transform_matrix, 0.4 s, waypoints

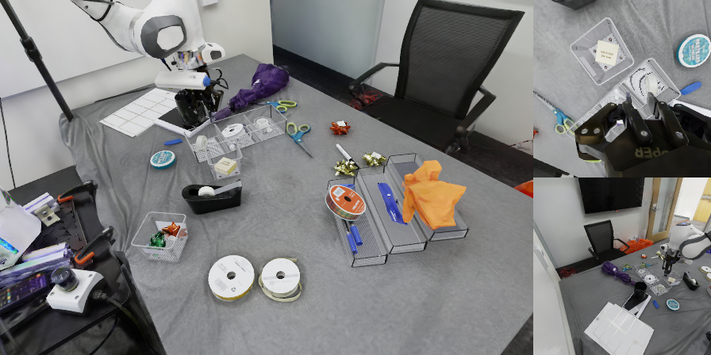R 571 39 142, 3 0 -100, -59 81 -2, 34. Camera 271 -752 633, 39 63 -67, 81 -58 -7
matrix: -0.808 -0.589 0.026 0.571 -0.589 0.808 -0.003 0.039 -0.019 -0.018 -1.000 0.142; gripper: 0.034

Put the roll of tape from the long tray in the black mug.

matrix: -0.718 -0.696 0.003 0.548 -0.696 0.718 0.000 0.082 -0.003 -0.002 -1.000 0.129
